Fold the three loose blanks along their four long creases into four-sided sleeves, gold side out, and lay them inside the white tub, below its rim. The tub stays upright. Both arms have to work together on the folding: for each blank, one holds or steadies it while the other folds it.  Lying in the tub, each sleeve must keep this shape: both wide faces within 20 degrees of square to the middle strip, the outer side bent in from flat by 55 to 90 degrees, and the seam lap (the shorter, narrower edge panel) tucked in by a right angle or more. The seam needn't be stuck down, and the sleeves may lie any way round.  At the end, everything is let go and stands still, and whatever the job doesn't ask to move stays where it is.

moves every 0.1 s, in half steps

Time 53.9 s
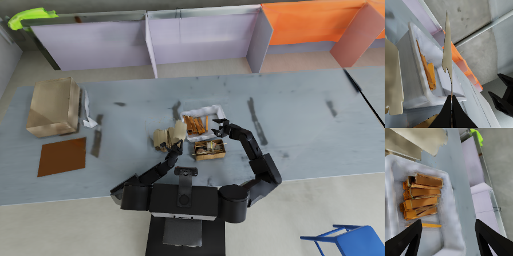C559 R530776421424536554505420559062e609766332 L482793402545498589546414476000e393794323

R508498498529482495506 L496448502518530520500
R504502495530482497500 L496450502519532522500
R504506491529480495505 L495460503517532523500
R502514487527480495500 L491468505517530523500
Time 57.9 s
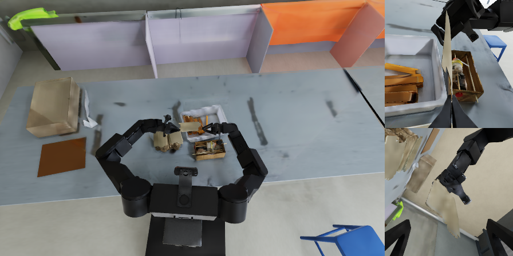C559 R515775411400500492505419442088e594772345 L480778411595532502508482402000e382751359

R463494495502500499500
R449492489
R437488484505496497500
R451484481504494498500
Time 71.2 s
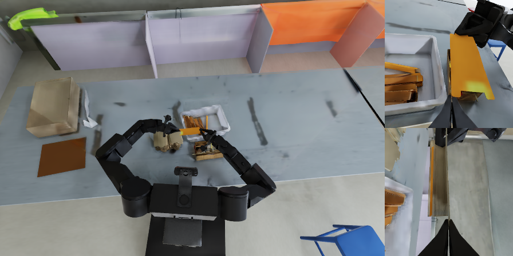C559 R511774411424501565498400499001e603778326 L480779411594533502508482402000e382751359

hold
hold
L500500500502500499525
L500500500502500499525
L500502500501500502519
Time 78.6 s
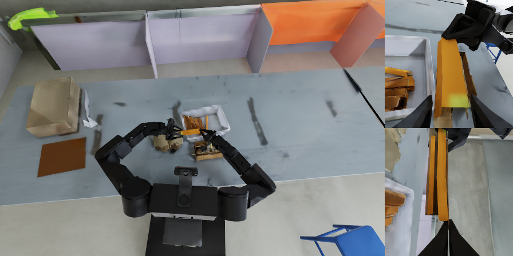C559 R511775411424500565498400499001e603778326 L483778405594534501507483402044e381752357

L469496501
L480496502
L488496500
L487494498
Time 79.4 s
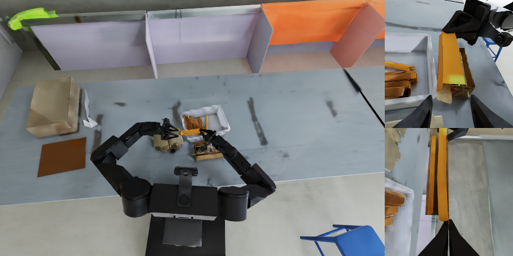C559 R511775411424500565498400499001e603778326 L477778405594534501507483402044e378749354

L490498503
L495498503
hold
hold
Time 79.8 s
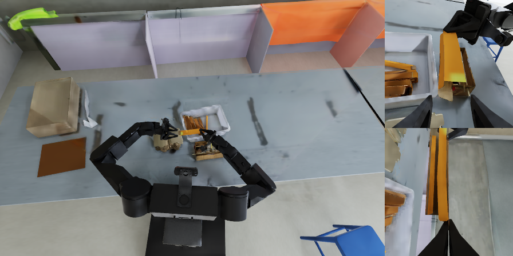C559 R511775411424500565498400499001e603778326 L476777405594534502508483402044e377749354

L508496502499496498500
L520496503
L528494496502500499500
L533494489
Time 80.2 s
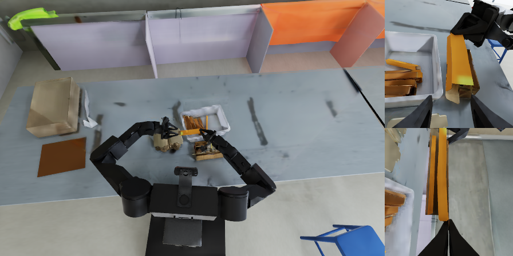C559 R511775411424500565498400499001e603778326 L477777407594534506512483402044e377749354

L536492487501504497500
L530496488
L527496487501504497500
L530494488504502498500
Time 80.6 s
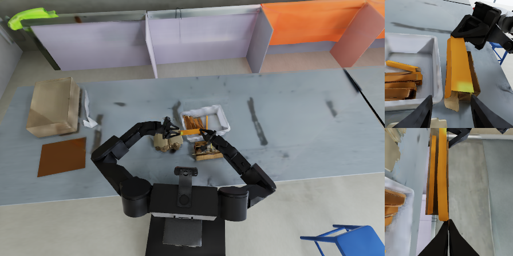C559 R511775411424501565498400499001e603778326 L479777408594535507514484402044e378750355

L536496487
L539494483500506496500
L535496481500508496500
R496498497 L532496480500508496500
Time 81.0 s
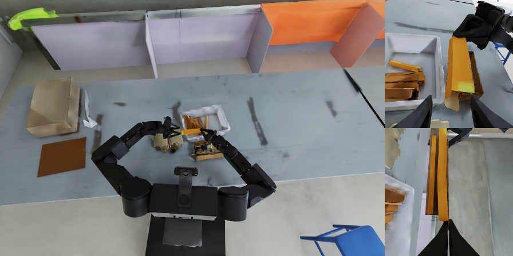C559 R512775411425501566498400499001e604778326 L480777408593535509515484402044e378750355

R494498497 L532496480500508496500
R494500497 L532496480500508496500
R495500496 L532496480500508496500
R494498497 L531496481500506496500
R493498495 L529496482500506496500
R493498495 L528496480500508496500
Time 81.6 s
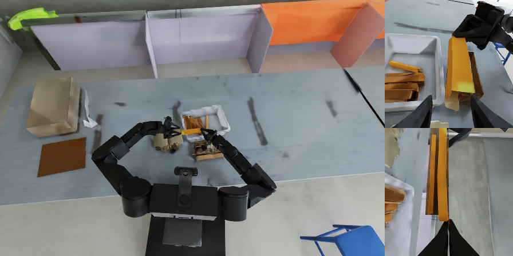C559 R512774412425501566498400499001e604778326 L480777408593535509516484402044e379750355

R493500495 L528496480500508496500
R491498496 L526496481500506496500
R493500495 L526496481500506496500
R492500493 L528496480500508496500
R493500495 L528494480500508496500
R491498496 L527496483500506496500
R491498496 L527498483501506497500
R493500495 L528496480500508496500
R492500493 L527500478500508496500
R490500494 L528506480500506496500
R491498496 L528508480500506496492
R490498494 L528512476498508496492
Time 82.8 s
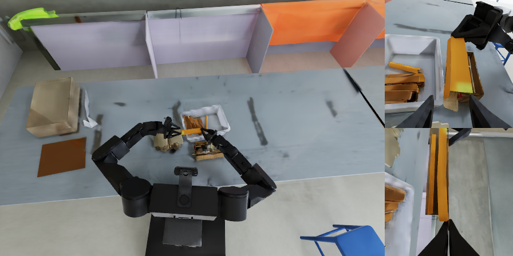C559 R512775412425501566498400499001e604778326 L481777408593534509515485402038e379750355

R490498494 L526512477498506496491
R489496492 L525514479498506496500
R489496492 L524514478498506496500
R488496491 L523514480
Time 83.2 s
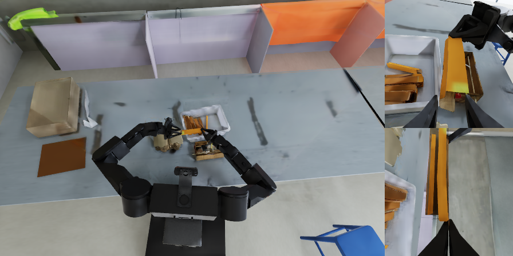C559 R513775412425502567497400500001e604778326 L481778407594534509514486402031e379751355

R488494491 L523514480497506499500
R488494491 L523512480497506499500
R488494491 L523510480496506497500
R488494491 L523510480498506496500
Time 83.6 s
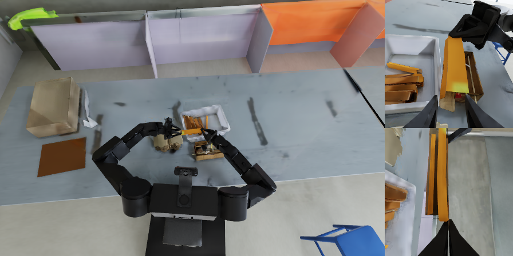C559 R513776412425502567497400500001e604778326 L481778407594534509514486402031e379751355

R488492491 L522510481498506496500
R488492491 L522510481
R488492491 L523512483
R488492491 L523512483
R488492491 L522512481
R488494491 L523512483
R486494492 L523512483
R486492492 L523512483
R488492491 L523512483
R488494491 L506508481
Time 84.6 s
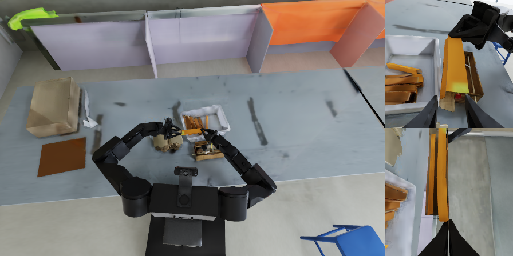C559 R513776412425502567497400500001e604778326 L481778407594534508514486402031e379751355

R488494491 L493506479
R488492491 L487506480
R490494494 L479506486496500500513
R491498496 L476508490496498502513
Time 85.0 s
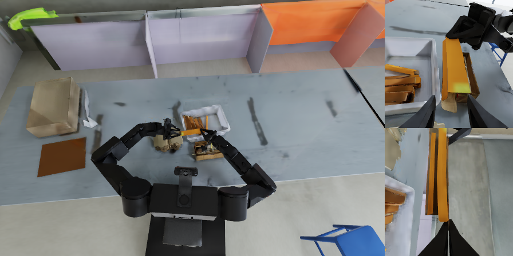C559 R511775411424501565498400499001e604778326 L480777406594532507512486402040e378751354

R498500501 L476508490496500502508
R504502503 L485508490
R506502503 L483508493496498502512
R506502503 L477508496498498501512
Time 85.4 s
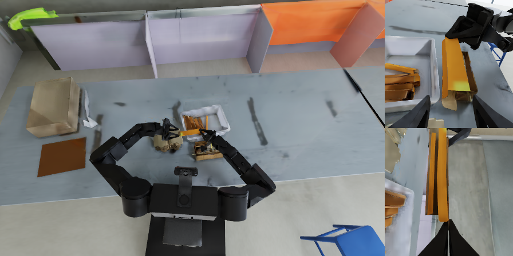C559 R510774410424501565498400499001e603778326 L478776405594533506511486402052e377750353

R506502503 L474506494498498501507
R506502503 L476508497
R505502504 L482510496
R504500503 L488510495
